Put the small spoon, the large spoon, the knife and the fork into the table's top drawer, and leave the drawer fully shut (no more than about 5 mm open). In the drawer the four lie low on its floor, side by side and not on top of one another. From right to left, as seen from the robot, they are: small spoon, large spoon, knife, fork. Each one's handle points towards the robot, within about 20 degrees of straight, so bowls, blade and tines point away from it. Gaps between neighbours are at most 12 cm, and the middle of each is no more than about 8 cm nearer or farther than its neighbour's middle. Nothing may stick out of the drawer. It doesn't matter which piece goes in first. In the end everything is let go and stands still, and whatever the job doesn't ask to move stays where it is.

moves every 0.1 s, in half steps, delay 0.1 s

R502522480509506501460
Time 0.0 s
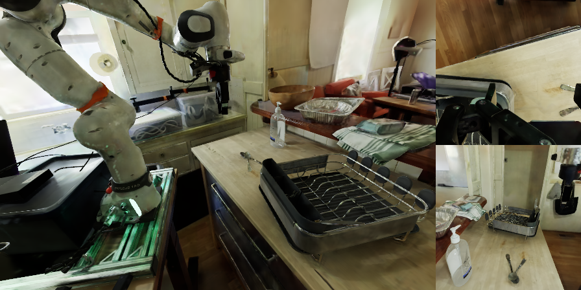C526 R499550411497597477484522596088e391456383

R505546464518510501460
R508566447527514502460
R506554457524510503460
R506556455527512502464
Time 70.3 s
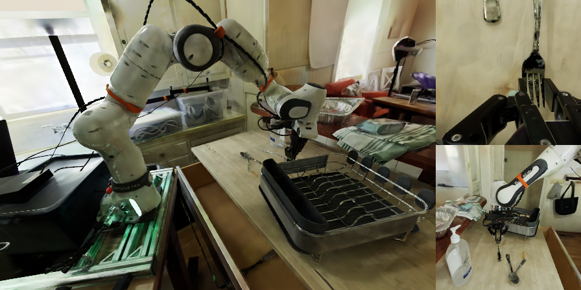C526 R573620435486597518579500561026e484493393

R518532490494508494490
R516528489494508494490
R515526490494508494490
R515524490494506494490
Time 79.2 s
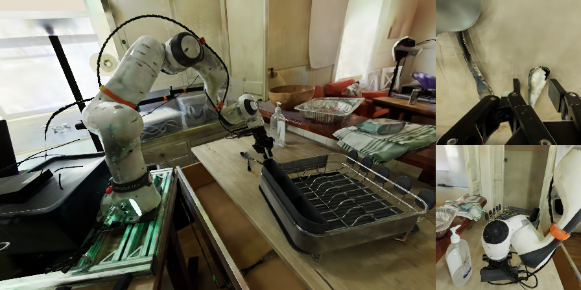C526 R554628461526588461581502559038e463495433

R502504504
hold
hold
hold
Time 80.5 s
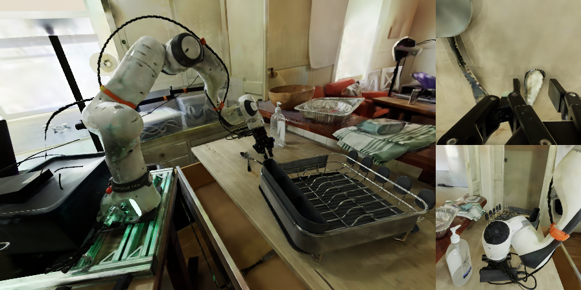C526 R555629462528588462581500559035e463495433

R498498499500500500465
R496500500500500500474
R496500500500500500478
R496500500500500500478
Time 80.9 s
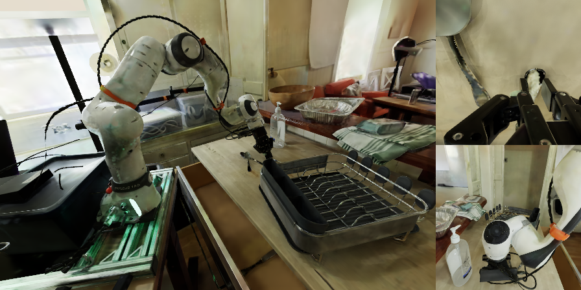C526 R555629462528588462581500559022e463495433

R496500500500500500478
R496500500
R496500500
R496500500
hold
R498484499
R498466499
R500426500
R502386501
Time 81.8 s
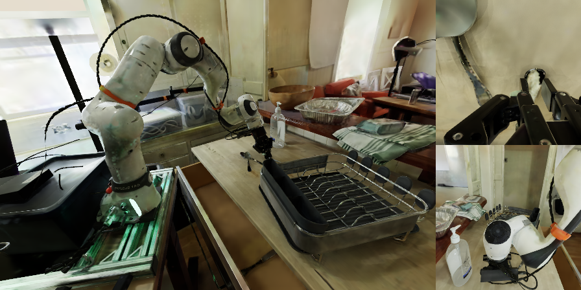C526 R554627462528588462581499559022e462492432

R502398497
R498424492
R494458490495498504490
R495482488494498506490
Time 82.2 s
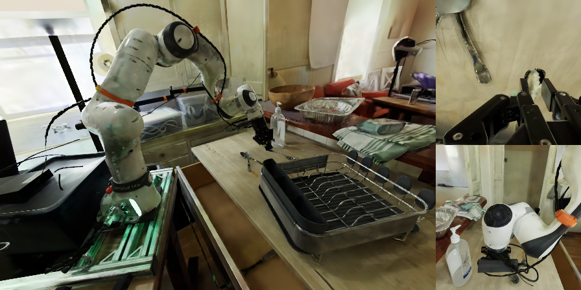C526 R555615463529589464582497558022e459487430

R497492489494498506490
R500492496495498504490
R503492499
R505492503
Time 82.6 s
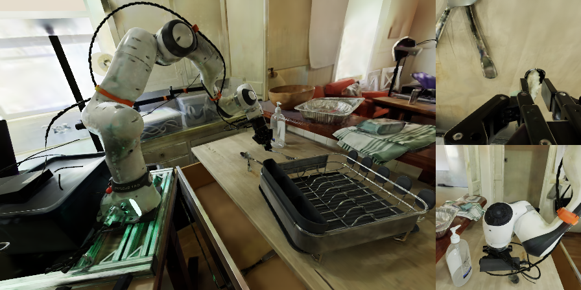C526 R554615461528588462581500559022e459486429

R506494506
R505496508
R503500506
R501502505
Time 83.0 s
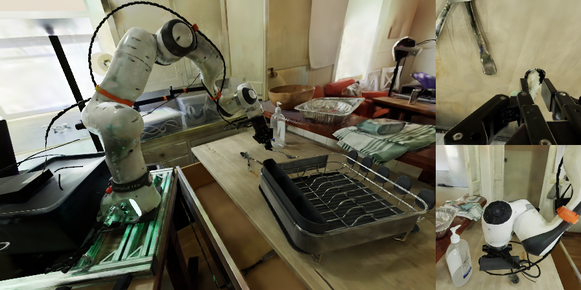C526 R555614461528588461581500559022e459486429

R501504503
R499504502
R499506502
R500504500
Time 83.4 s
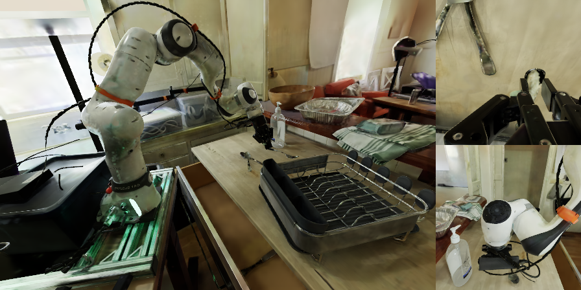C526 R554614462527588462581501559022e459486429

R502504501
R503504499
R503504499
R503504499
R503504499
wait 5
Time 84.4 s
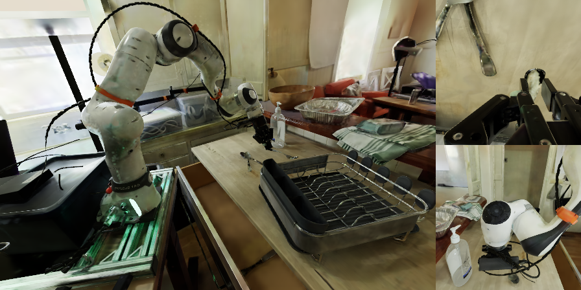C526 R555614462527588462581500558022e458484428

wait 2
R494452490502498497490
R489406480502496492490
R482360468503494488490
R472330453501492487490
R464366455501494491490
R450370447501492494490
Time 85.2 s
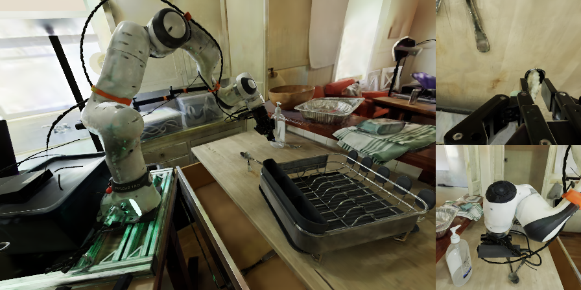C526 R557595460533587464580494560022e454476422

R445374440501492494490
R434372419502490497490
R421370405504490500490
R428406421503492502490
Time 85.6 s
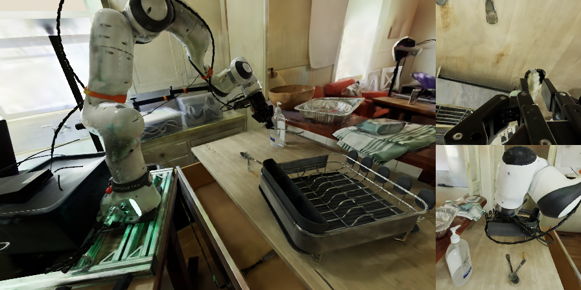C526 R553578453536587466578492562022e445465411

R426430421504492505490
R426452421505492508490
R426460417507490509490
R438468429505492508490
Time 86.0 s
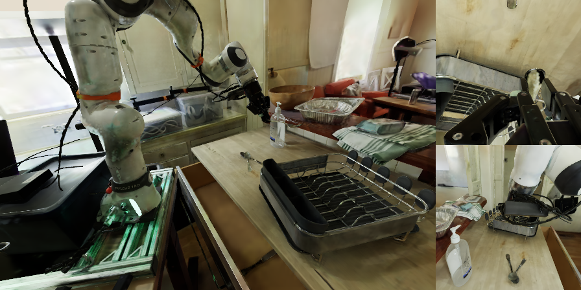C526 R545568443534589469576493564022e437458398

R433470424507492509490
R430474422507492511490
R422478415510494515490
R430484429511494513490
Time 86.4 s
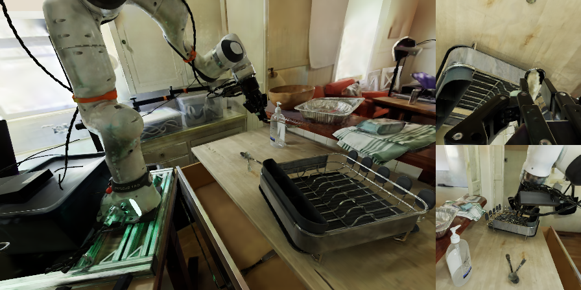C526 R540563433531591472575495566022e430455388

R426486429511494513490
R422490427511494516490
R417494421512494519490
R429496435511496516490
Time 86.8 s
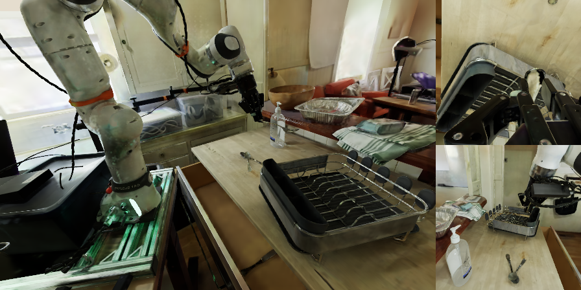C526 R532561423524594476574498568022e423453378

R427500434512494514490
R424504432511494516490
R417506424513494517490
R430506438512494514490
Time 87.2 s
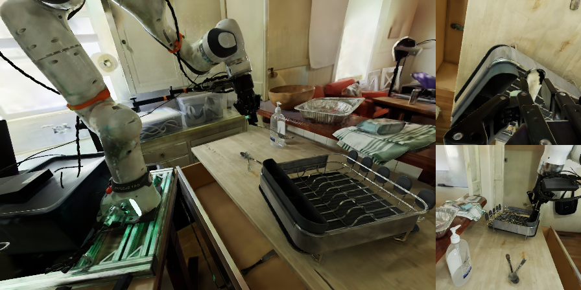C526 R525560412517596479572502569022e417454370

R428510437512494514490
R424516437514494515490
R420522430513494517490
R430520445512494514490
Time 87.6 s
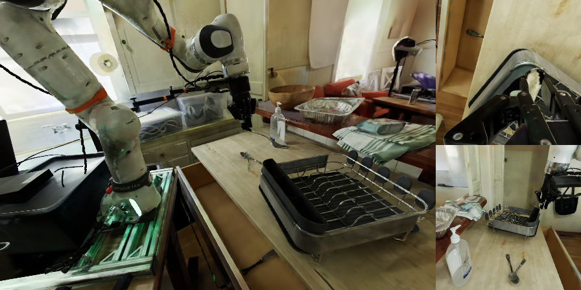C526 R518561402510598483570505571022e410455362

R432526446513494513490
R429534447513494513490
R424542439515494514490
R435536453515494511490
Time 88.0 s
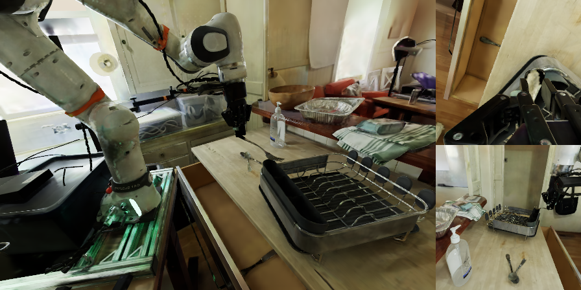C526 R511564392504599487568507573022e404457356

R436542455513494510490
R435550457513492510490
R432560451513492510490
R443552462512494507490
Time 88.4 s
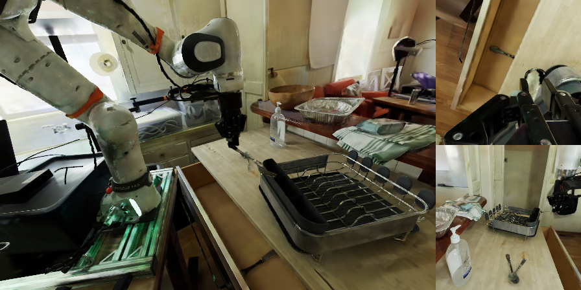C526 R503570384497600492566508575022e399459353

R449560465511494504490
R454568468511492502490
R453580465510492499490
R461570475508492498490
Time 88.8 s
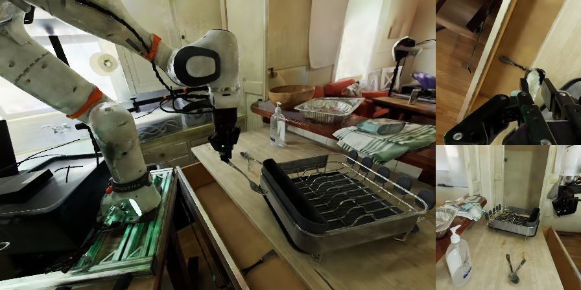C526 R497578377493600496564508577022e397460351

R464574479508494498490
R466580482508492498490
R465592477510492499490
R469580482508494498490e522498494
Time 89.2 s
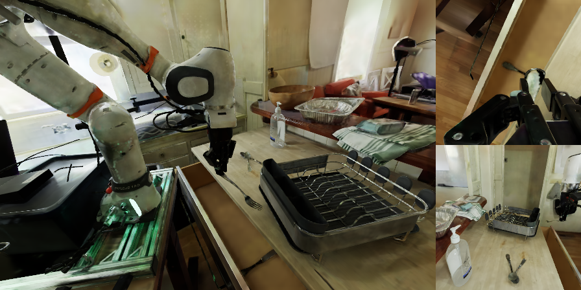C526 R492588372492600500562505579022e397460350

R468584479507494500490e533494499
R467586481507492500490
R464594481507492500490
R471580490505492499490
